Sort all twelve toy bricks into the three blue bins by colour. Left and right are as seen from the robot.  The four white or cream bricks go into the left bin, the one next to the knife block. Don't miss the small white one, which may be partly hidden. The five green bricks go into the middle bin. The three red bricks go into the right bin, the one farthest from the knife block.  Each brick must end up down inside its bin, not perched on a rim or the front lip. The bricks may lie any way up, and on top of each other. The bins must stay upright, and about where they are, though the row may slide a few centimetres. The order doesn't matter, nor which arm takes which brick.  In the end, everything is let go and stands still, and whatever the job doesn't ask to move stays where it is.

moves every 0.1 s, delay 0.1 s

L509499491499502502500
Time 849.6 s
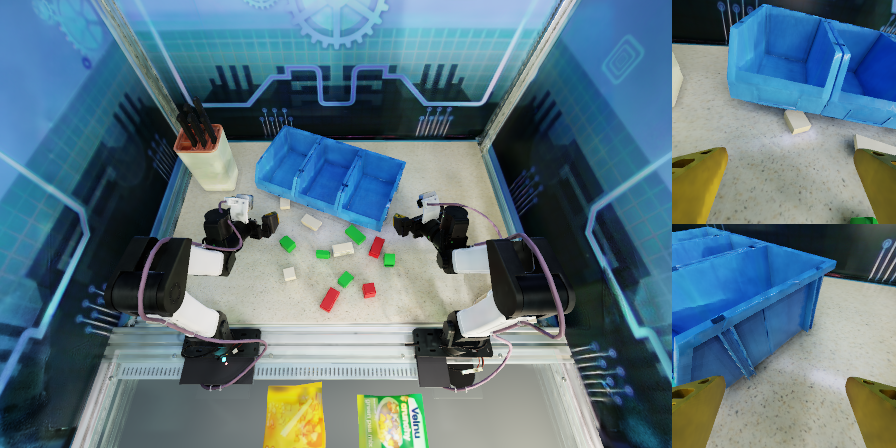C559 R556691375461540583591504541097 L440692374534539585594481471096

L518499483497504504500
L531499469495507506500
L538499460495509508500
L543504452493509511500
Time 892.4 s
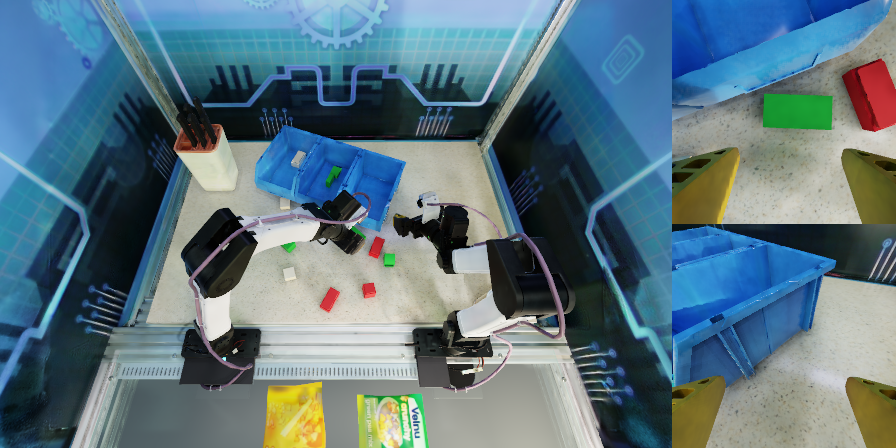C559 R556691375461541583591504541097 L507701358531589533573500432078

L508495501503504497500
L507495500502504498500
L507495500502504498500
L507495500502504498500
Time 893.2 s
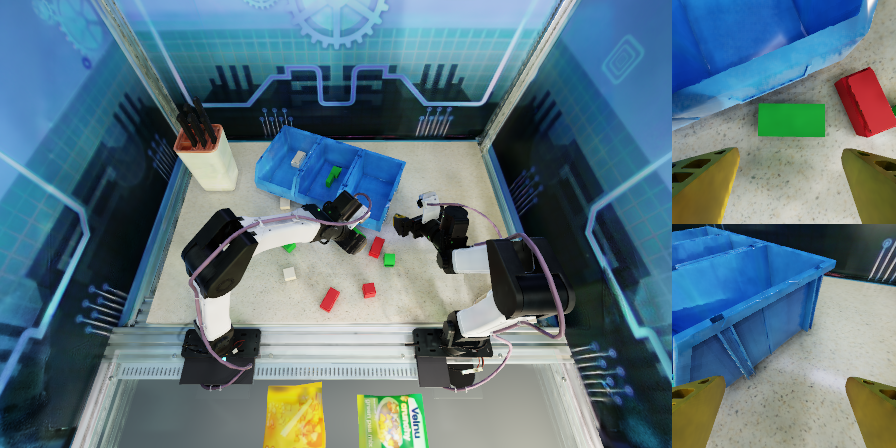C559 R556691375461541583591504541097 L509700358534588534571500429078

L501497501
L501497501
L501497501
L501497501
L501497501
L501497501
L501497501
L501497501
L501497501
L500498501
hold
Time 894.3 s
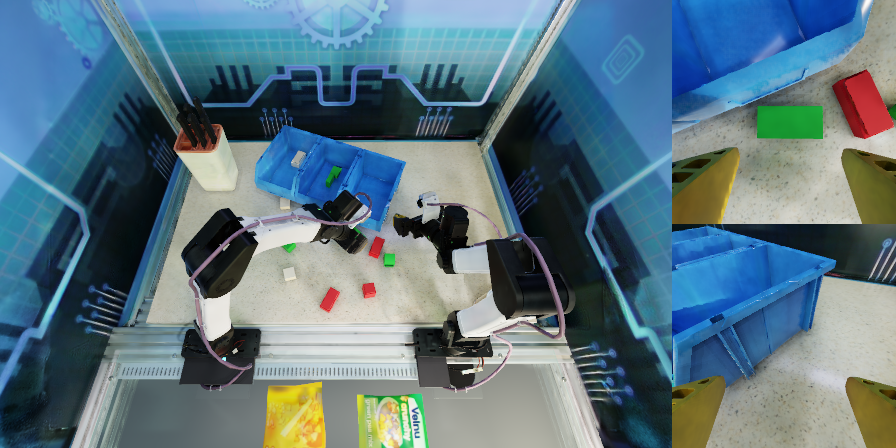C559 R556691375461541583591504541097 L510699358534587534571500429078

hold
hold
L502506502
L504512504
L508522507
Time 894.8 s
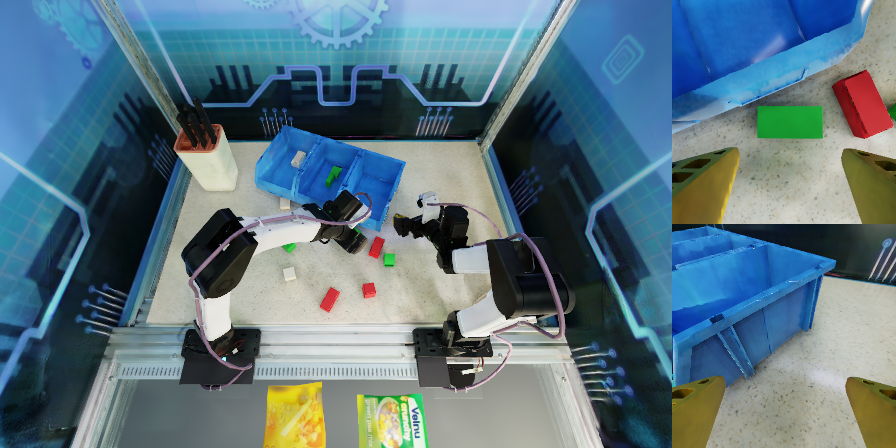C559 R556691375461541583591504541097 L510699358534588534571500429078

L510534509
L510536509
L508529508
L508517507
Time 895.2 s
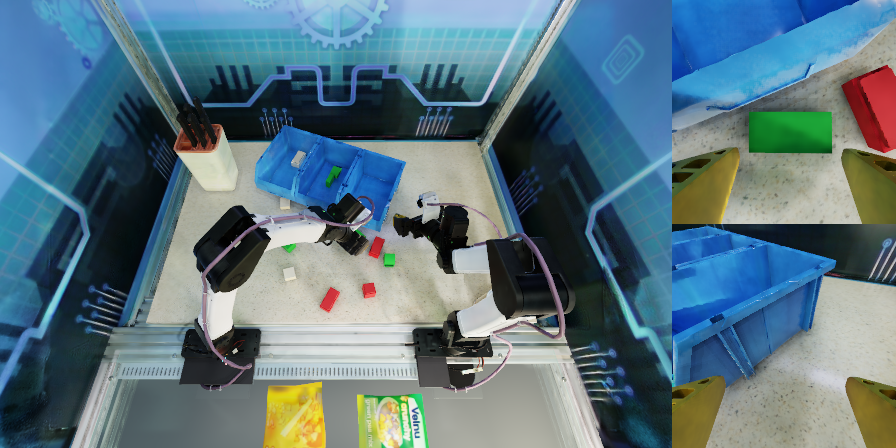C559 R556691375461541583591504541097 L511707359532589532571500429078

L507511507502500497500
L506510505
L504511504
L502512502
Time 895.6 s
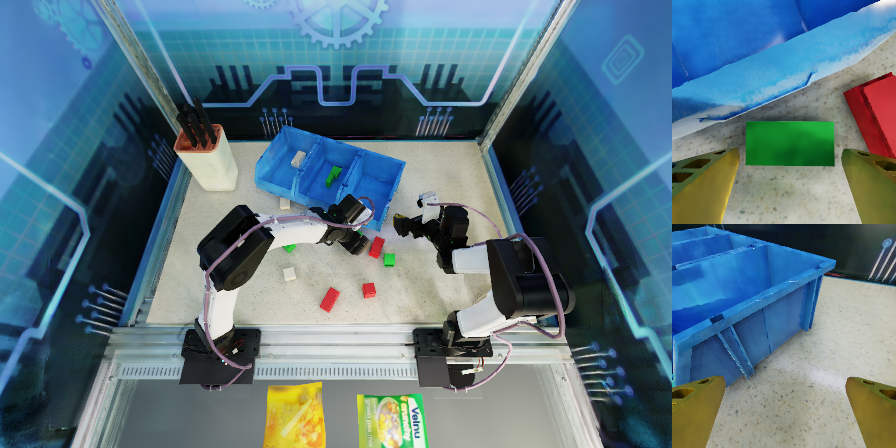C559 R556691375461541583591504541097 L513707361535587534571500429078

L501513501
L501513501
L500512500
L499509500
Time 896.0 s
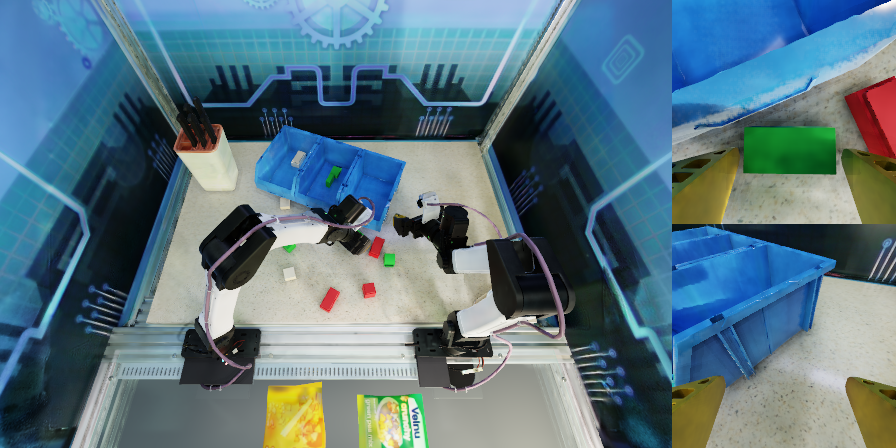C559 R556691375461541583591504541097 L513709361535587534571500429078

L498504499
L498503499
L497503498
L497503498
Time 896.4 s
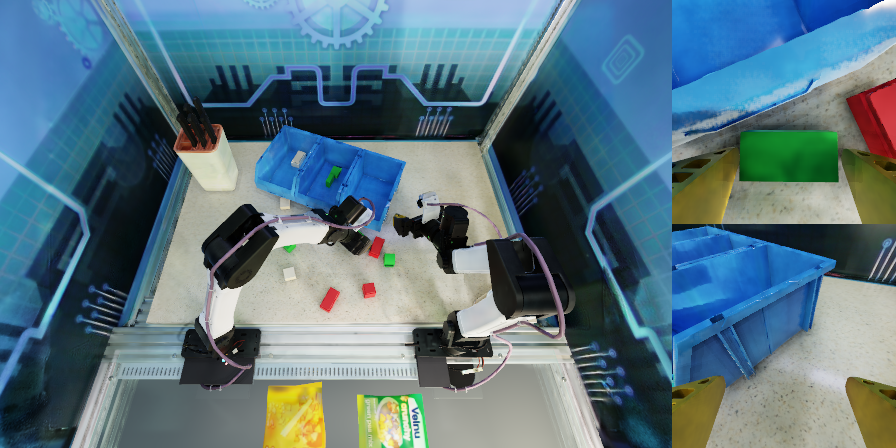C559 R556691375461541583591504541097 L514709361536587535570499429078

L497504498
L497503498
L498502498
L498501499
